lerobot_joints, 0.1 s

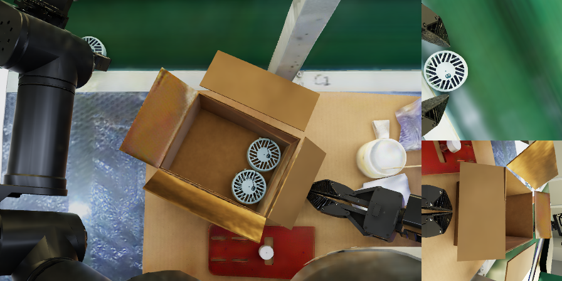R joints 37 -31 26 -126 8 9 31, 170 37 56, 30 84 -45, 93 -36 -5, 0. L joints -20 43 -12 -81 -13 63 -61, 452 471 3, 22 -12 -97, -47 -88 1, 75. Camera 147 203 891, 14 2 -99, 1 -100 -2
{"right_j1.pos": 37.4, "right_j2.pos": -30.7, "right_j3.pos": 26.0, "right_j4.pos": -125.7, "right_j5.pos": 7.9, "right_j6.pos": 8.9, "right_j7.pos": 31.3, "right_grip.pos": 0, "left_j1.pos": -19.5, "left_j2.pos": 43.4, "left_j3.pos": -12.4, "left_j4.pos": -81.4, "left_j5.pos": -12.8, "left_j6.pos": 62.8, "left_j7.pos": -60.6, "left_grip.pos": 81}

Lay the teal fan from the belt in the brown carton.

{"right_j1.pos": 37.4, "right_j2.pos": -30.7, "right_j3.pos": 26.0, "right_j4.pos": -125.7, "right_j5.pos": 7.9, "right_j6.pos": 8.9, "right_j7.pos": 31.3, "right_grip.pos": 0, "left_j1.pos": -19.6, "left_j2.pos": 43.3, "left_j3.pos": -12.4, "left_j4.pos": -81.1, "left_j5.pos": -12.8, "left_j6.pos": 62.6, "left_j7.pos": -60.5, "left_grip.pos": 54}
